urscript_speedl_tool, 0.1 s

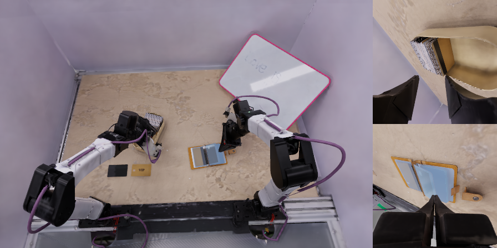R 137 892 349, -46 89 3, 89 46 -1, 0. L -197 844 435, 37 77 51, -53 63 -57, 50. Camera 938, -1 88 47, 100 2 0

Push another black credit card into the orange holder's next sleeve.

speedl(in_tool([-0.008, 0.060, 0.087, 0.40, -0.06, -0.12]), a=5) # right
rq_move(255) # right
speedl(in_tool([0.000, 0.000, 0.000, 0.00, 0.00, 0.00]), a=5) # left
rq_move(111) # left
